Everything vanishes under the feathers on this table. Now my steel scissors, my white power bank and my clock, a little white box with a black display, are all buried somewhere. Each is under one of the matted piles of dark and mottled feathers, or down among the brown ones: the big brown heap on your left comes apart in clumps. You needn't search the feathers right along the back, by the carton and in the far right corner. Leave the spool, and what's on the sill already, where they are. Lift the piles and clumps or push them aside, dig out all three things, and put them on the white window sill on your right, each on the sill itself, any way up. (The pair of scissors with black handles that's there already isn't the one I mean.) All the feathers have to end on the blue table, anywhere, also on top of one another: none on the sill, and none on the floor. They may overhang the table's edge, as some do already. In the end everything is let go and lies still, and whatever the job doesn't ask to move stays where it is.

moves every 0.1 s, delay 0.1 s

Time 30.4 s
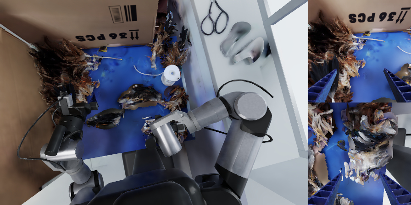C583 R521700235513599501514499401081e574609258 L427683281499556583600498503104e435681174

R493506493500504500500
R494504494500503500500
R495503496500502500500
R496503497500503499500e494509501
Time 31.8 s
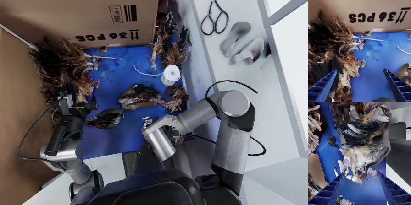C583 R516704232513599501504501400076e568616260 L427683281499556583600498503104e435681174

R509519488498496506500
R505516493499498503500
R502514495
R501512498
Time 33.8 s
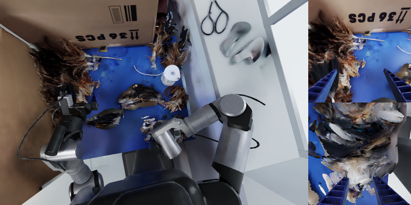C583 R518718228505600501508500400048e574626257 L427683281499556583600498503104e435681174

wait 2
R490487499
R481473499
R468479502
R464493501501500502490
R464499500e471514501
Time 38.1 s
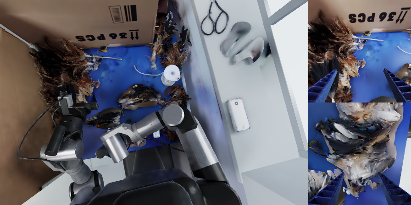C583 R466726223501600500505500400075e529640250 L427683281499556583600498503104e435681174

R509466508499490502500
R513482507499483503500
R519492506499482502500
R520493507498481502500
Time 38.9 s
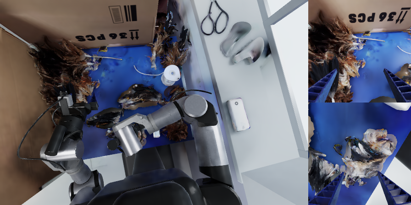C583 R479713229498600496549498413075e544632258 L427683281499556583600498503104e435681174

R522496507498481501500
R522496506498481501500
R522496506498482502500
R522497506498482502500
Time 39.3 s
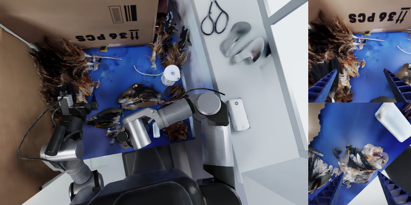C583 R489711231498600493571497430075e554629259 L427683281499556583600498503104e435681174

R523498505498482501500
R523499504498482501500e522501498
R523499504498482502500e523502497
R523499503498482502500
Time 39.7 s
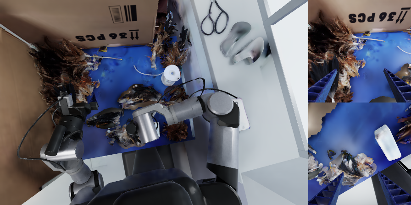C583 R498710233498599490588497453075e563627259 L427683281499556583600498503104e435681174

R523500504498482501495
R523501503498481501495
R522502502498483501495
R519501501498487501500
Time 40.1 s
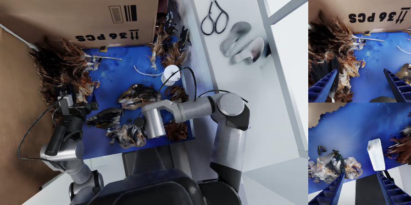C583 R506710235499599487597498476071e570626258 L427683281499556583600498503104e435681174

R515501501499490501500
R509501500500494500500
R508501500499495500500
R508501501499494501500
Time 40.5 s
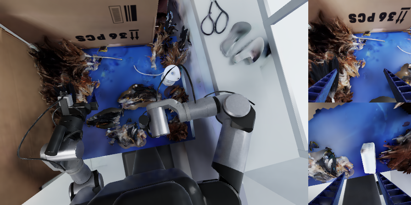C583 R512710235500599486600499493069e574625257 L427683281499556583600498503104e435681174

R508501501499495500500
R507501500499495500500
R507501501500495500500e506504497
R507501501500496500500e507504497
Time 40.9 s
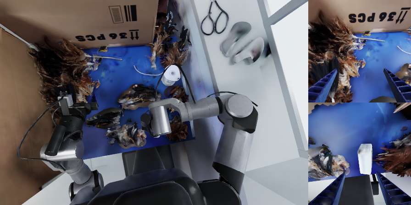C583 R515710235500599485600500501069e576624257 L427683281499556583600498503104e435681174

R506501500499496501500
R505500501
R502500500
hold
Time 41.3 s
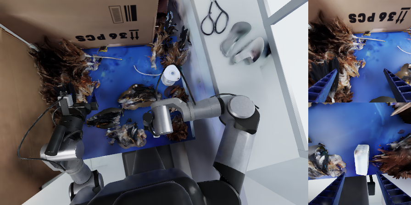C583 R517711235501599484600500506069e578625256 L427683281499556583600498503104e435681174

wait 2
R502511495502500500491
R502519492503500500491
R503517489502500499495
R502514494
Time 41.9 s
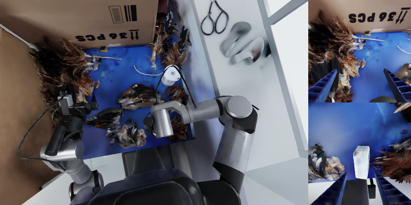C583 R517714234500599487600500506062e578627255 L427683281499556583600498503104e435681174

R501514497
R501513498
R501510499
R500508499
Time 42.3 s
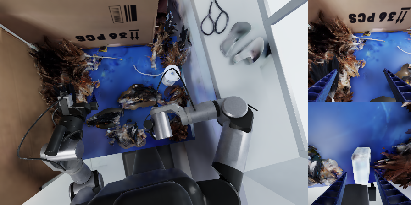C583 R518720233501599488600500505061e577631255 L427683281499556583600498503104e435681174

R500508500
R500507500
R501506500
R501506500
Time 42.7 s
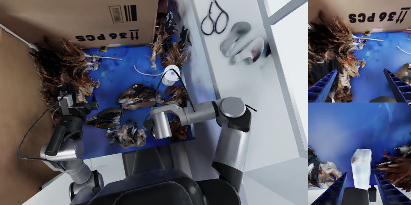C583 R517723233501599488600500505061e577632254 L427683281499556583600498503104e435681174

R501506500
R500504499499500500460
R500502500500500500460
R500501500500500500460
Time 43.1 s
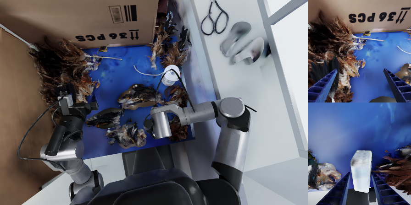C583 R518724233501599488600500505048e577633254 L427683281499556583600498503104e435681174

R500501500500500500464
R500501500500500500464
R500501500500500500464
hold
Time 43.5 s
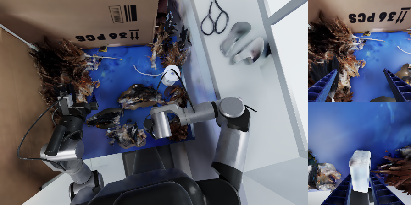C583 R518724233501599488600500505038e577632254 L427683281499556583600498503104e435681174

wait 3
R502477501
R504454503
R514448516501499501490
R525456524501498501490
R532461529501498500490e534471487
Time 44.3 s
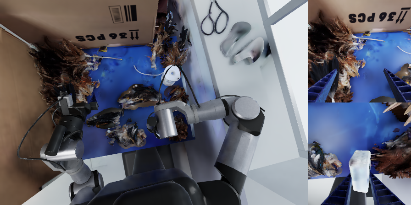C583 R522709235501599487600500506038e583623254 L427683281499556583600498503104e435681174

R533463530e532474484
R534464530501499500490
R535464531
R534463531501499500490
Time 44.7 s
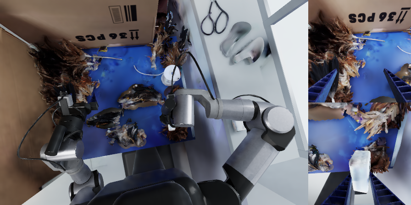C583 R537694247501599487599500510038e596611247 L427683281499556583600498503104e435681174

R534464531
R534464531502500500490
R535463531501499500490
R535464531
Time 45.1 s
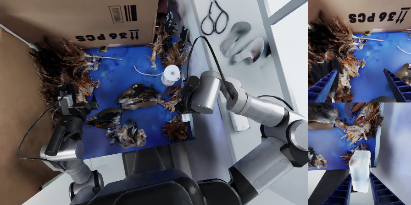C583 R549681257502599487599500512038e603603241 L427683281499556583600498503104e435681174

R535465531501500500490
R531472526
R527479521501500500490
R527485518
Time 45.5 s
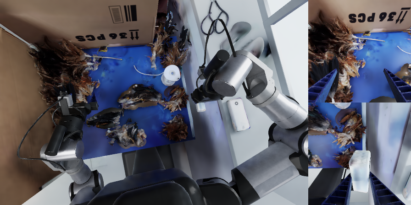C583 R565667269502599487599500515038e606598236 L427683281499556583600498503104e435681174

R528487519501500500490
R530490518501500500490
R531493518500499501490
R532496517
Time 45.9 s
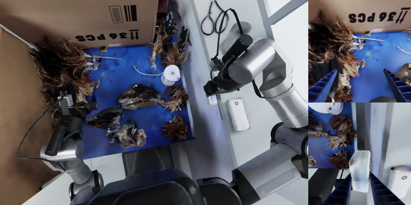C583 R576663276502599488598500517038e606596235 L427683281499556583600498503104e435681174

R532498516
R531499515500500500490e497495501
R531500515e496495503
R530500516500500499490
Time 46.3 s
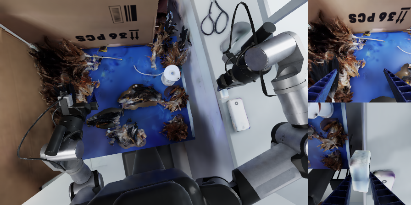C583 R590663283502599488598501519038e606596236 L427683281499556583600498503104e435681174

R525501513
R518501510
R512506506
R506511503
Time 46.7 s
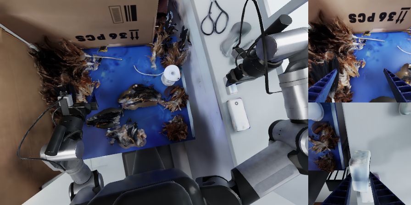C583 R599663288503599488598500519038e604597238 L427683281499556583600498503104e435681174

R504512501
R503509501
R502507501e499496499
R502506501e499494499
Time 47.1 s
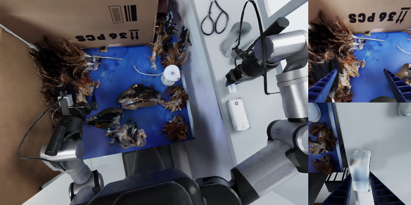C583 R600668289502599488598500519038e604598238 L427683281499556583600498503104e435681174

R503504501
R502502500
R501502500
R501504499
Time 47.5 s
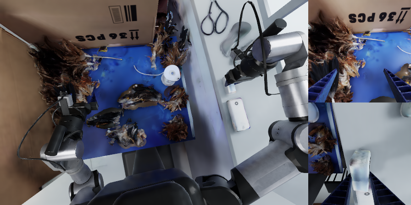C583 R601670289503599488598500519038e603597239 L427683281499556583600498503104e435681174

R500504499
R500502499500499500530
R500500500500500500530
R500500499500500500525
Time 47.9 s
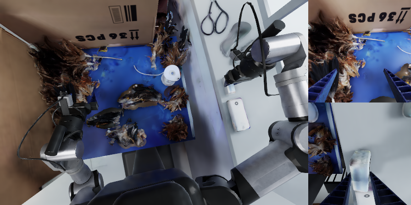C583 R601671289503599488598500519050e604597238 L427683281499556583600498503104e435681174

R500500499500500500507
hold
hold
hold
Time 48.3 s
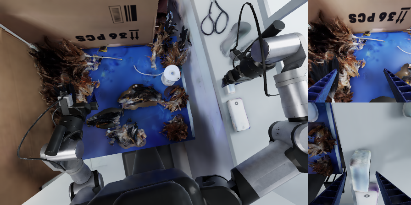C583 R601671289503599488598500519066e604597238 L427683281499556583600498503104e435681174

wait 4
R496479499500501500500
R491459498500502500500
R479468497502509501500
R470489494502515500500
R466500491501514500500
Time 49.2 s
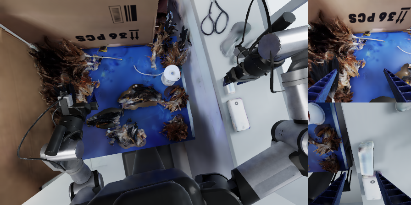C583 R596661287502599488600499508066e603594237 L427683281499556583600498503104e435681174

R465502491501513500500
R466504491501514500500
R465506493501514500500
R466508495500514500500
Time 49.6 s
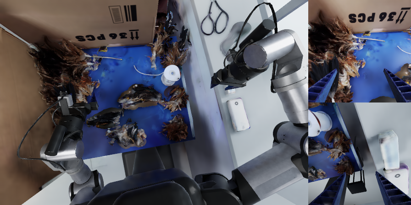C583 R582662283499599489599499485066e604593236 L427683281499556583600498503104e435681174

R466510496500514500500
R467514497501514500500
R468516498501514500500
R468517498500513500500
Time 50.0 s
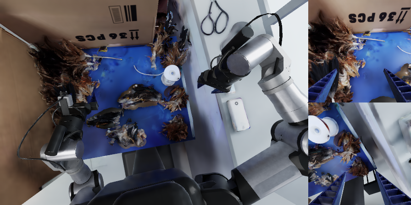C583 R568667282497599490593499463066e603594238 L427683281499556583600498503104e435681174

R468517499500513500500
R468518499500514500500
R469518500500514499500
R469518500500514499500
